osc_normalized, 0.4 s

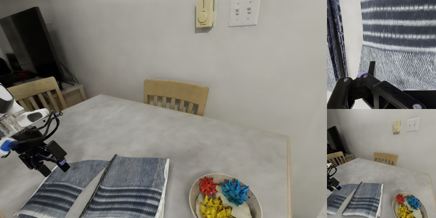R 377 52 41, 13 -34 -93, -36 86 -36, 89. Camera 273 -465 429, 72 52 -45, 55 -83 -9

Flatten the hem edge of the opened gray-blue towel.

[0.011, -0.019, 0.497, -0.001, 0.004, 0.002, -1.00]
